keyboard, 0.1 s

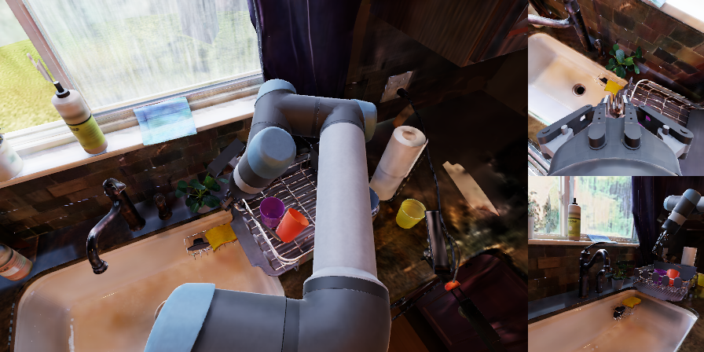R -77 594 420, -32 89 31, 58 -7 81, 24. Camera 861, 0 77 63, 100 0 0

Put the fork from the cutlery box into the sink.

> a18 f9 s26 k1 q3 l2 x24
